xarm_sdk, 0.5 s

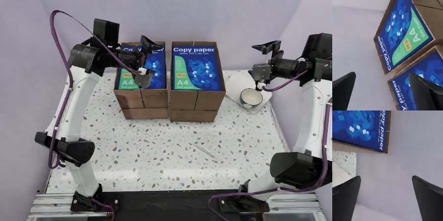R 415 -297 399, 61 71 -36, 43 9 90, 87. L 409 41 410, 22 -89 -40, -37 30 -88, 87. Camera -80 -1 851, 54 1 -84, 0 -100 -2
right.set_servo_cartesian([415.1, -297.1, 399.3, 111.8, -14.6, 133.8])
right.set_gripper_position(850)
left.set_servo_cartesian([408.5, 41.4, 410.4, -114.5, -15.5, -159.1])
left.set_gripper_position(850)

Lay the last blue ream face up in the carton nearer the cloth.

finish()
